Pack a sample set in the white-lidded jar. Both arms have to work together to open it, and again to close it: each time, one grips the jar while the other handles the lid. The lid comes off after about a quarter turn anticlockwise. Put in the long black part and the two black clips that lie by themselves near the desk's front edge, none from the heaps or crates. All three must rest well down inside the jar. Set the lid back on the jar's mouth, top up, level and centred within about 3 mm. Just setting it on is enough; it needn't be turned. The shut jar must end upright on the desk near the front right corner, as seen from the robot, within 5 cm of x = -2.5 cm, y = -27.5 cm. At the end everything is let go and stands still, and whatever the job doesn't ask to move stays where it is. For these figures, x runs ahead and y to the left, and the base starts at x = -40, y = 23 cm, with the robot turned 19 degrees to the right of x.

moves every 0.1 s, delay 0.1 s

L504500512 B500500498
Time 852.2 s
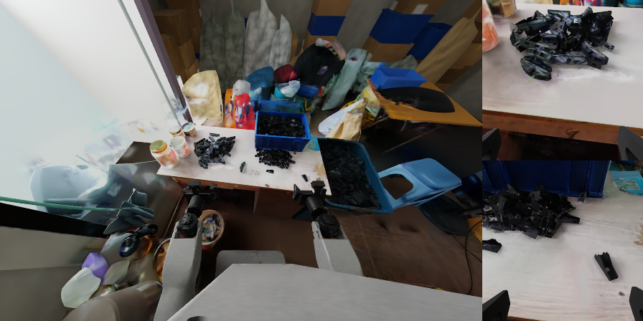C555 R576655322501539592600499499089e568640164 L451653323500536593600502500089e459641165 E500555

L506500524
L513498545
L516495559
L518495568e501521570
L518494573e500518575
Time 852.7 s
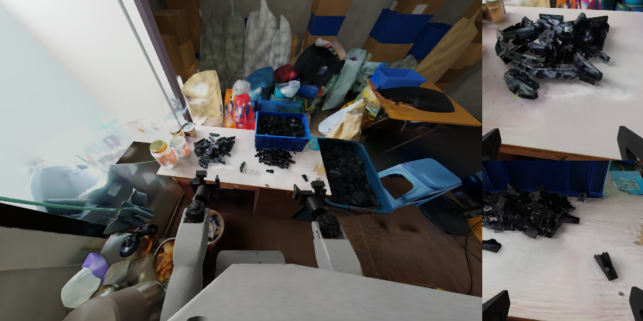C555 R576655322501539592600499499089e568640164 L457654337500537593600501499089e460646179 E500555

L517493577500500503500e499514580
L516492581499500505500e499510585
L514490585497501509500e494505592
L513487590495502512500e490500599
L508484595492506515500e479493608
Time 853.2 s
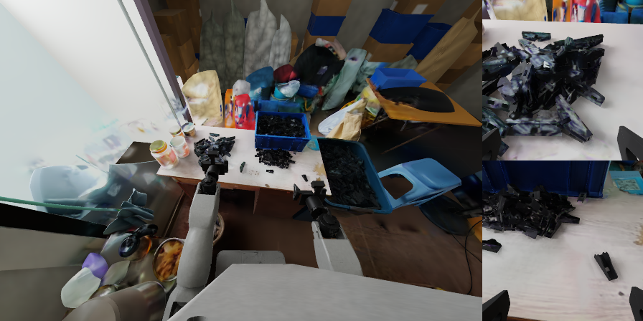C555 R575655322501539592600499499089e568640164 L465654363500539592600505498089e460651206 E500555

L503481601490508518500e471484615
L492475605487513520500e454473624
L484470608484517522500e439460632
L465463603481521524500e418446632
L447457597477523525500e400430632
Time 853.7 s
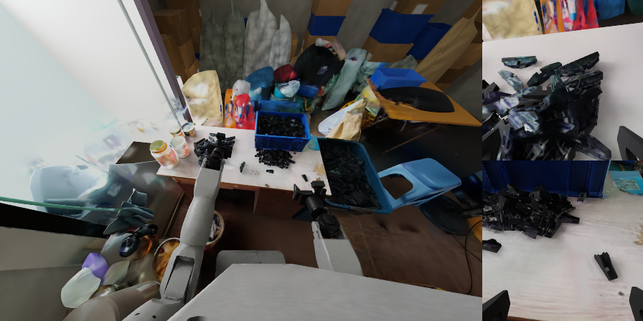C555 R576655322501539592600499499089e568640164 L469651388505549587597518484089e451647235 E500555

L429454583474525526500e384416623
L412451569472527527500e373402614
L398451553469527527500e366391602
L384451539467527527500e364381591
L373453524464527528500e366372580
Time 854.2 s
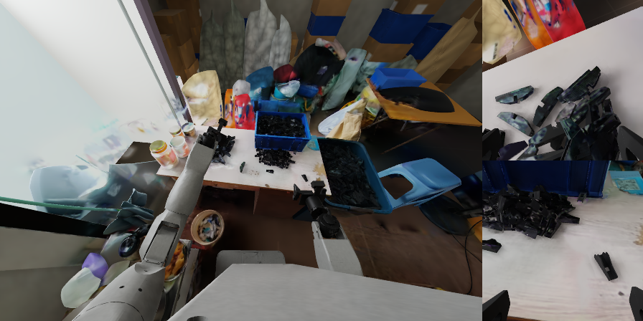C555 R575655322501539592600499499089e568640164 L467646401517562577587528459089e433636257 E500555

L364454511461527528500e373366570
L354457498458528529500e382362561
L346459486455529530500e393361554
L338464476452529530500e406364548
L331468466449530531500e420369544
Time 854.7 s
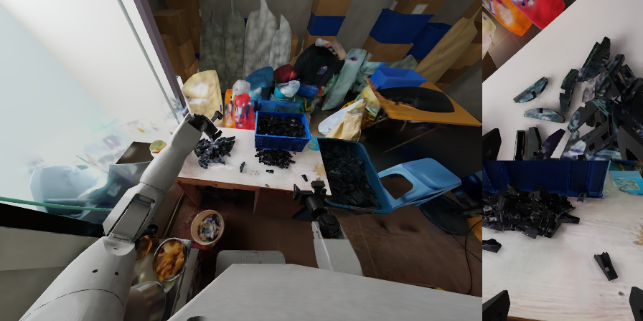C555 R575655322501539592600499499089e568640164 L457642406522579557567531432089e413616272 E500555

L329477462448529531500e436381540
L328485458447528531500e451392538
L337490461451524529500e465407536
L349493465455520527500e478421533
L368489469463515523500e484436527
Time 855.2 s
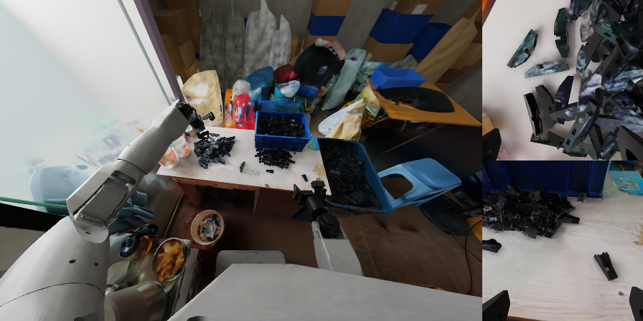C555 R575655322501539592600499499089e568640164 L437645401516596525540517410089e401595282 E500555

L391484475471509518500e489450520
L419481483481504513500e492464513
L451481494491501507500e494478507
L481487502
L498495503
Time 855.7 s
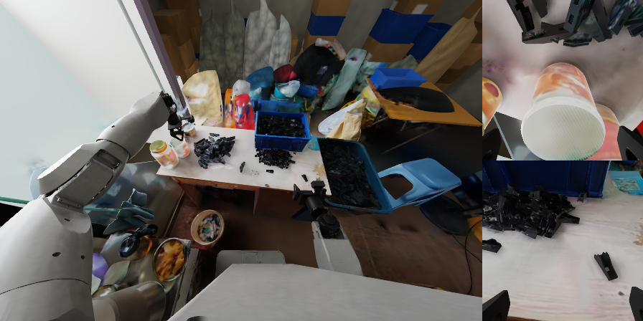C555 R575655322501539592600499499089e568640164 L408641395500600499532500405089e397583288 E500555

L502501501
hold
L498500499
L498499500
L498500500
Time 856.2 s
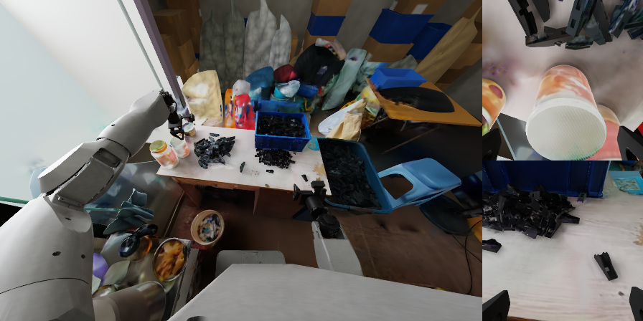C555 R576655322501539592600499499089e568640164 L409640396500600500531500405089e398583288 E500555

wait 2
L500509497
L500519494
L499524493
L498523494
L495516497
L491511498
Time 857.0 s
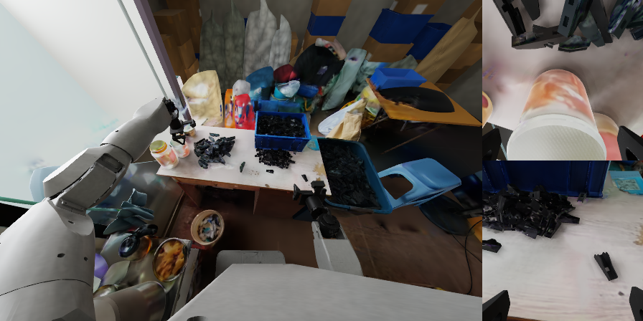C555 R576655322501539592600499499089e568640164 L409649393500600499531499405089e398586286 E500555

L489507497
L489505497
L488505496e492496496
L487505496e492495495
L486503496
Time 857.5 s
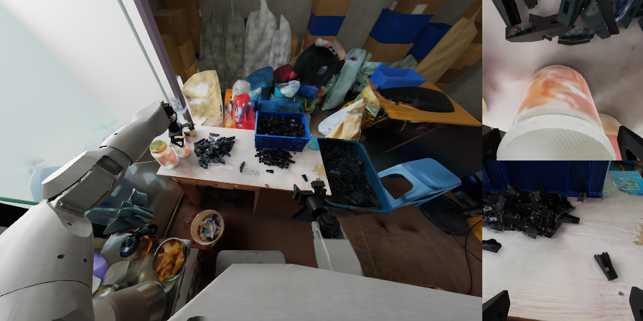C555 R576655322501539592600499499089e568640164 L405653392501600499530499405089e397586285 E500555

L488501497
L491501498
L494500499
L496499500501499501482
L497499500501499501482
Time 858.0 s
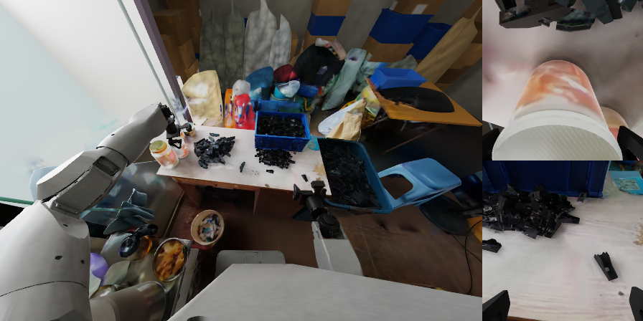C555 R576655322501539592600499499089e568640164 L402654391501600499530499405089e395585284 E500555

L497500500500499501484
L497500500500499500485
L498500500500500500485
hold
hold
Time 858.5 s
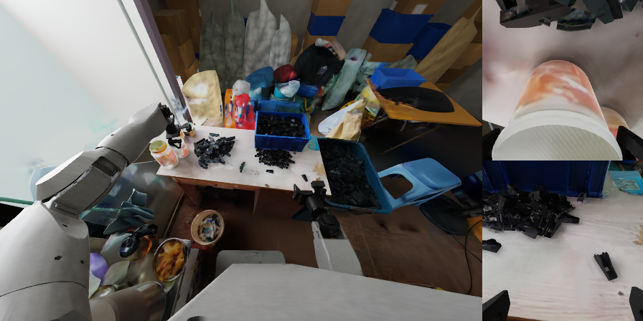C555 R576655322501539592600499499089e568640164 L402654391501600499530499405088e394585284 E500555

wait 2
L500491500
L502483501
L512472500
L525461501
Re509500499 L535459499502509499490
Re510499499 L539464495502518499490
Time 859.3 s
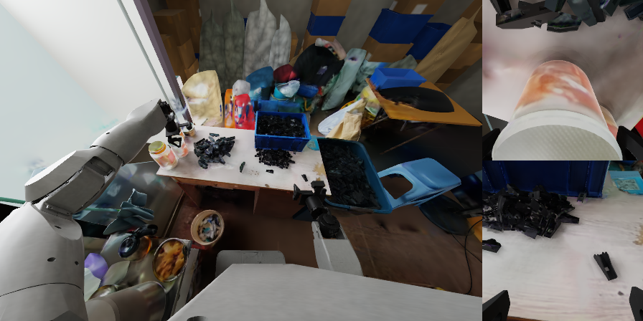C555 R576655322501539592600500499089e568640164 L406646388499600498530498405088e392583283 E500555

L541474486501525499490
L539479481500527499490
L537483480500529500490e487486494
L536485481501529500490e489485496
R488501501501497501500 L535482483502528499490
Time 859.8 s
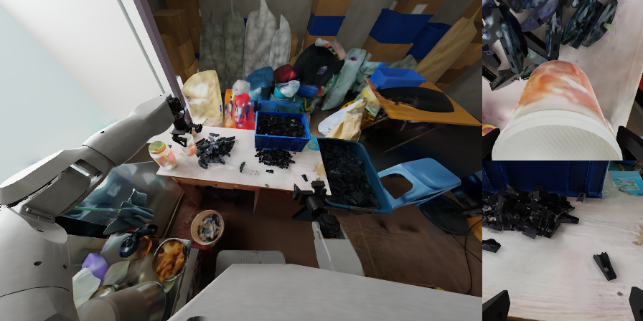C555 R576655322501539592600499499089e571640164 L424639379499600497486497401088e387579280 E500555

R476502502502494501500 L535483484501528498490
R457504503504488502500 L534488483501529499490
R446506505506484503500 L534492481501529499490
R441506506508481504500 L534495479500528499490
R440506508508479504500 L534496479500528499490e497491501
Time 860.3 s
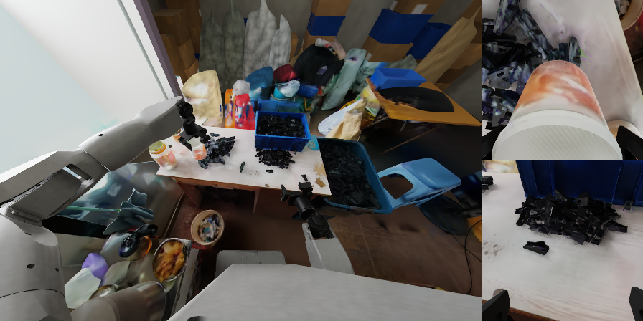C555 R553656324479530593598504521089e574641166 L441636368500600498436498423088e384577278 E500555

R440506509509478503500 L534499479501529500490e498490502
R440506511509477503500 L534496480501529499490
R440506512509477504500 L536499479501528499490
R440505513510477504500 L537503479502528499490
R440505515510479504500 L535512478501526499490
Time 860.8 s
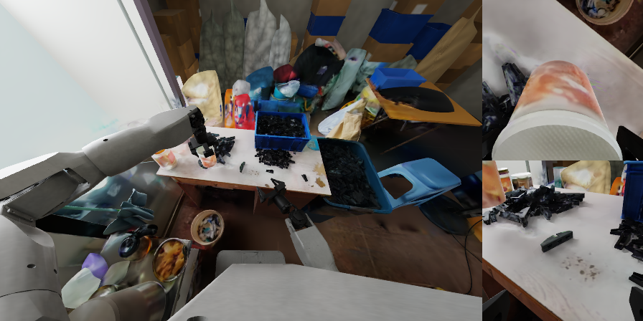C555 R524659327444514582583505556089e580645177 L454639358499600498409498458088e383576277 E500555

R440506516508479504500 L534518478500524499490
R442505520507482504500 L526524484499514499490
R444504522507485503500 L520527489499505499490
R448502523504492502500 L512520495
R453502522502498501500 L506513498e503502502
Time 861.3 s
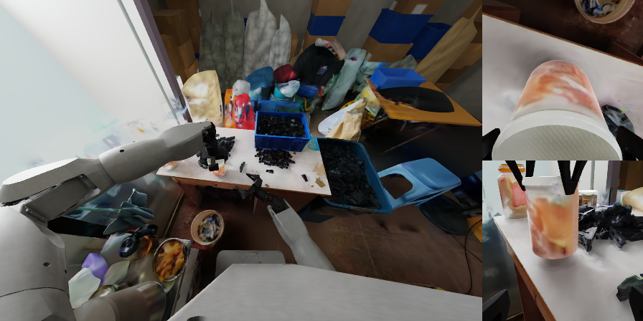C555 R495663334421501561561501579089e577650199 L465650349499600498401499483088e386580278 E500555

R467501518 L505506501
R476502513 L504500504
R490501508 L503500503
R499502504 L503499501
R501500502 L504498500
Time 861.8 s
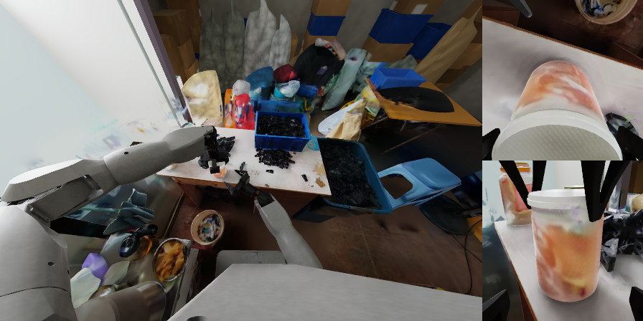C555 R481664340420500560560501580089e567651208 L465654349499600498401499483088e386581278 E500555

L504498500
L504499500
L504499500
L504499500
L503499500
L502499500
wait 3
R491501507
R481502515
R471500522
R464495522
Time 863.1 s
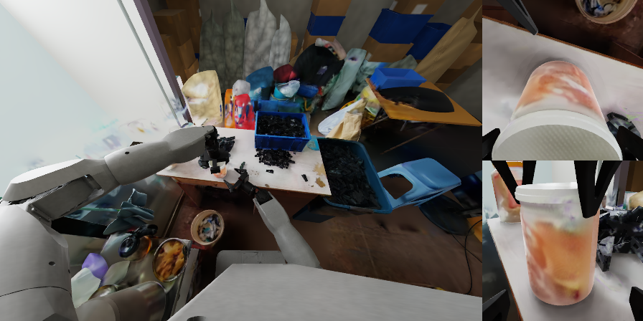C555 R477666345421501561561500579089e565651213 L465654349499600499401499483088e387581278 E500555

R465495521
R470497520e488496530
R477499516e496497526
R483498512
R495500508
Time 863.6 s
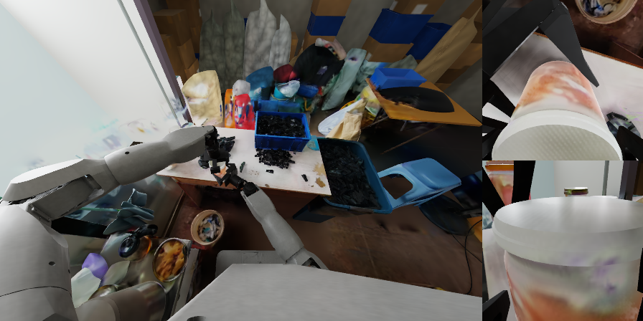C555 R464665354420500560560499580089e558650224 L465654349499600499401499483088e387581278 E500555

R497501501
R497500499499499500479
R498501498499499500479
R499500499499500500487
R499501499499500500487
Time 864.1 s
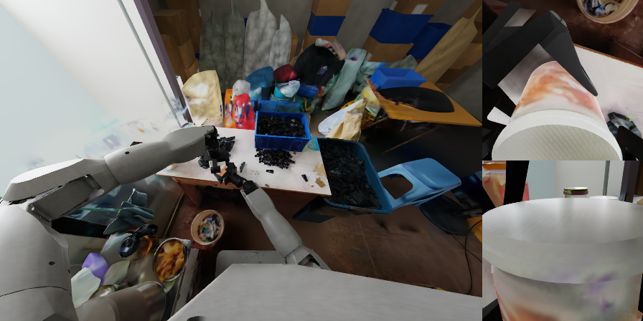C555 R464665354420500560560499580082e557649226 L466654350500600499401500483088e387581278 E500555

R499501499499500500487
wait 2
R500500500500503500490 L500500500500492500490
R500500501500505500490 L501499500500484500490
R500500501500507501490e502501496 L502499500500478500490
R501500500500507501490e505501497 L503500501500476500490
R503500501500507500490 L505500501500475499490
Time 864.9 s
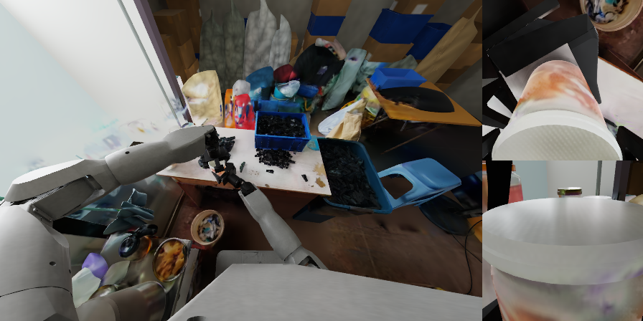C555 R462665354424500565565500576082e556649225 L465654350499600499408498461088e387582278 E500555

R504500501501507499490 L505499502500476499490
R502500500500507500490 L504499501500476500490
R501501499500506501490e502501497 L501500500500476501490
R500500500500506500490e505501499 L501501501500476500490
R502500500500506500490 L502500501500476500490
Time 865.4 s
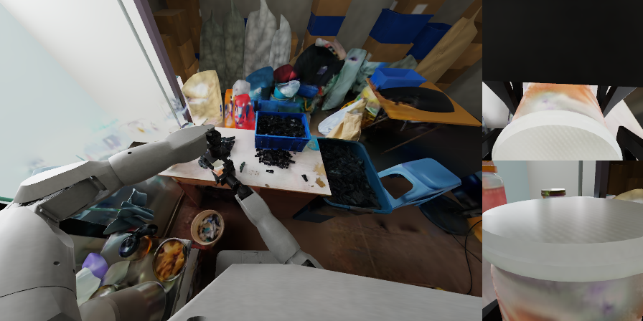C555 R463664354432500573573501568082e556650222 L467653350499600499434499425088e388584278 E500555

R503500501501506499490 L502499503500476500490
R503501501500507500490 L503499503500476500490
R502501500500507500490e502500499 L501500502500475500490
R500499499500506501490e504500501 L500501500499476500490
R500500499501505500490 L499503499499481500490
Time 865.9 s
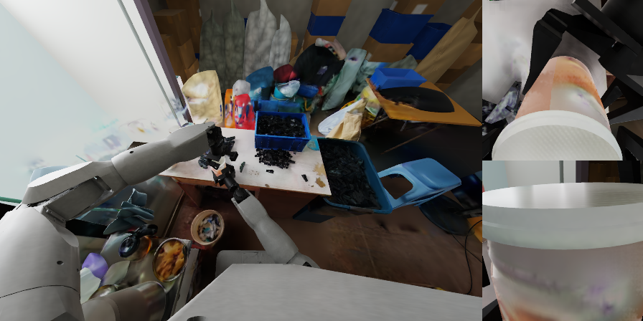C555 R464665355442500581581501558082e555650221 L468651353500600501472500404088e390586279 E500555

R501500500501504500490 L500504498499485500490
L500494498499492500490e498494502
R499499499 L500484499e496487503
R498499499e510500507 L499475502
R499499499e512500508 L499475500
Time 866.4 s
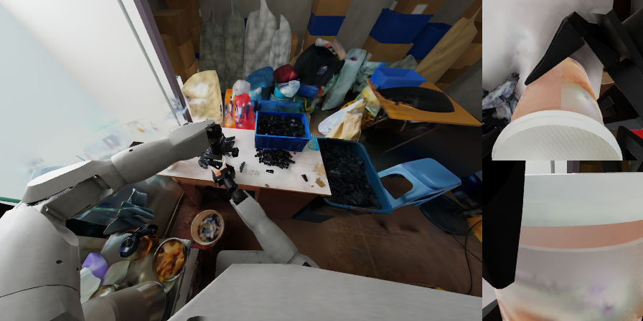C555 R464665355446500584584501554082e556650221 L469648352500600499488499401088e390585279 E500555

L497486501
R503500502 L497497500
R502500501 L498502499
L498503498
L498503498
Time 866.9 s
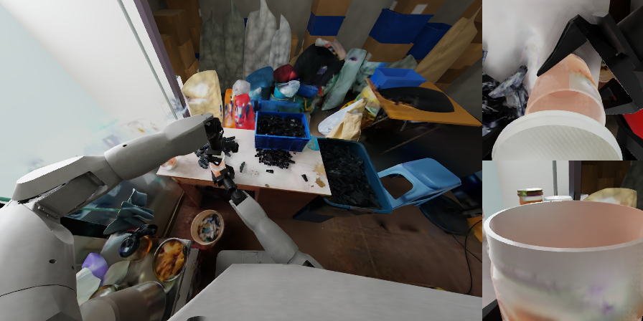C555 R464665354445500584584500555082e557650222 L469642353500600500488500401088e389582280 E500555

L499502499
L499502499
hold
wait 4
R500500500500500500514
R500500500500500500509
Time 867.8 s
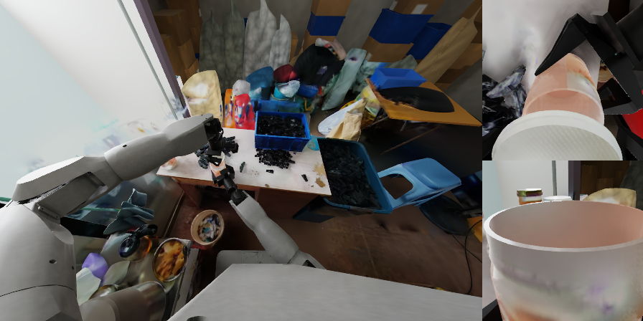C555 R464665354445500584584500555082e558650222 L469643353500600500489500401088e389582280 E500555

R500500500500500500508
hold
R498499499
hold
R506499489 L493491502
R513499479 L487483503
R519500471499500499500 L467479509
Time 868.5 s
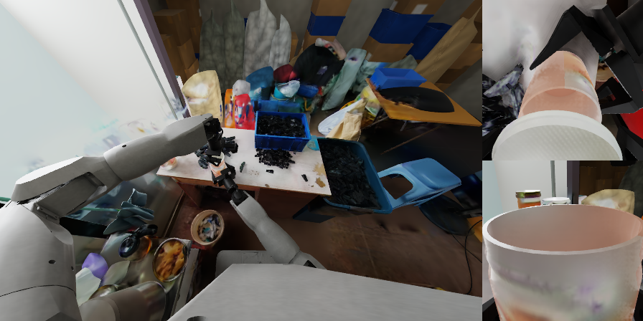C555 R465663353445498584584500555089e560650221 L467642352500600498489498401088e388581279 E500555

R522506468497501498500 L453475515
R529503473492506496477 L441479518502501500490
R519500485493506497477e516500482 L460489512e485483489
R507497494498502500488e516500501 L484497504e494490497
R513496493494504498500 L478492509
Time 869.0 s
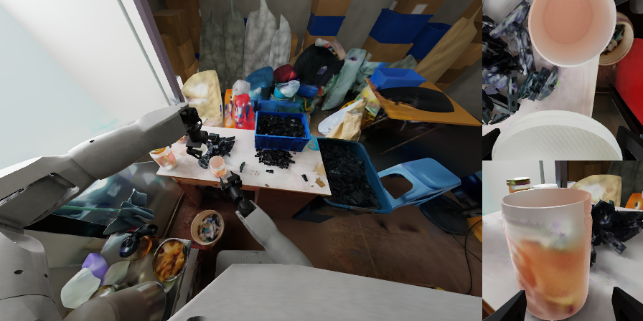C555 R474665341450508586586503550065e568651208 L446634357499600499489499401088e379574273 E500555

R517495497494505497500e513500497 L484494507e495494497
R525494496490509496500 L465493511500501500490
R513501495492505497500e508500496 L473493509e493491494
R522496495490509497500 L462493512501501500490
R530499498485512494500 L459493512
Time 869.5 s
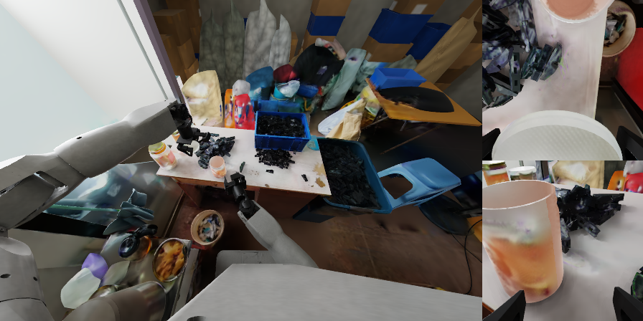C555 R483664341461523589592503539065e572651207 L436632361500600498486498401088e377571271 E500555

R524496501490509496500e498500496 L471496510e494493494
R519497500489509497500 L471496509501500500490
R522503504485510495500 L478494509
R532502514484513494500 L480496508
R516501515490509498500 L489497505
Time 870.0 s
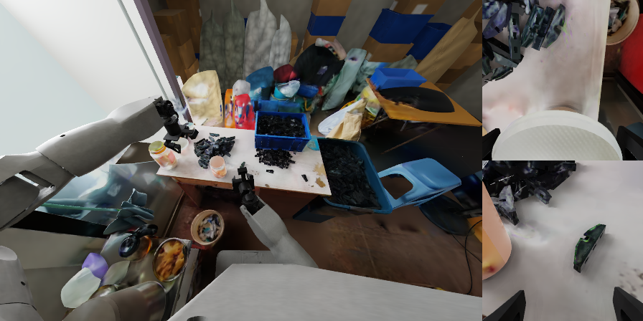C555 R498666342482548586598500520065e569651205 L422631364500600499484498401088e374569269 E500555

R503503514495505500500 L496498503
R498503509 L501498502e499493502
R499502503e501500507 L502497502e499493502
Re504500504 L501495502
R501499501 L500496502
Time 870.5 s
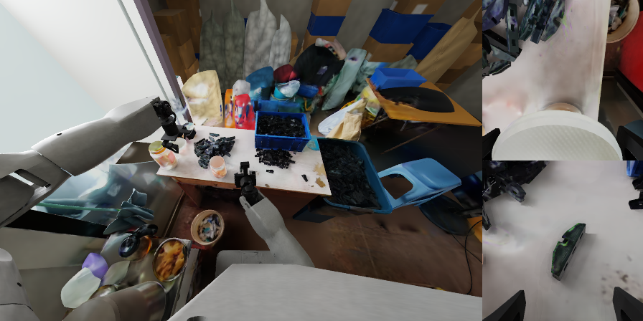C555 R501667346489554583599501513065e562651208 L420631365500600499485499401088e373567268 E500555

L499502499
L500502499
hold
hold
hold
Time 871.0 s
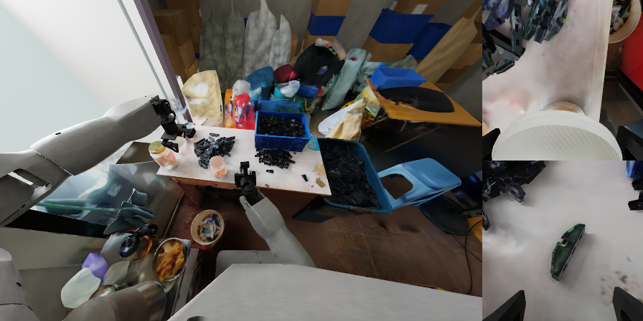C555 R501667346489554583599501513065e563651209 L420631365500600499485499401088e373567268 E500555

hold
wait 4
R497504512
R495508524500501500500
R494512533500502500495
R493512536500503501495
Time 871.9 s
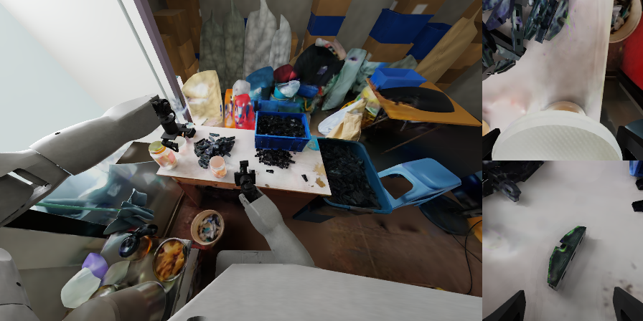C555 R501670352490555583599499512065e562651213 L420630366500600499485499401088e373567268 E500555

R493514529500502501495
R495515521e501497524
R497512513e506498518
R501509510
R504504507500500499495
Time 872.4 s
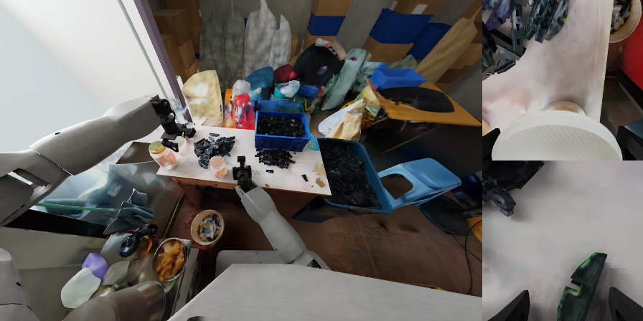C555 R497676362490555583599501511059e559650224 L420630366500600499485499401088e373567268 E500555

R502502502500500500495
R502502500500501500492
R502502500500500500492
R501502500500500500492
R501502500500500500492
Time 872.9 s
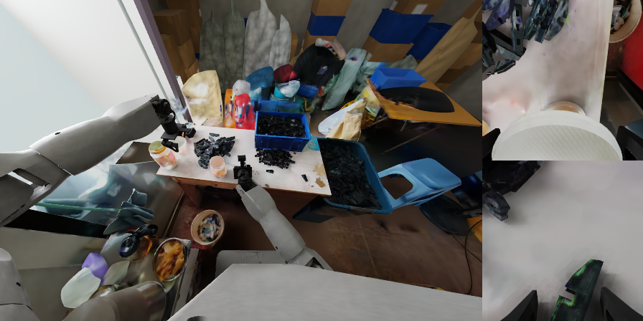C555 R498676363491554584599500511046e559650225 L420630366500600499485499401088e373567268 E500555

R501502500499500500492
R501501500499500500492
R502501500500501500492
R502501500500501500492
R501500500500500500492
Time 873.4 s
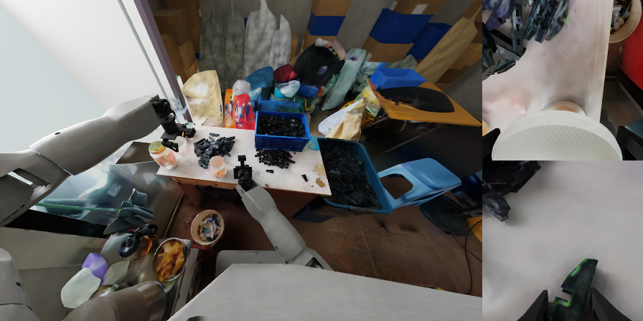C555 R498676364491554584599501511028e560650226 L420630366500600499485499401088e373567268 E500555

R499500500500500500492
R499500500500500500492
R500500500500500500492
R500500499500500500492
R500500499500500500495
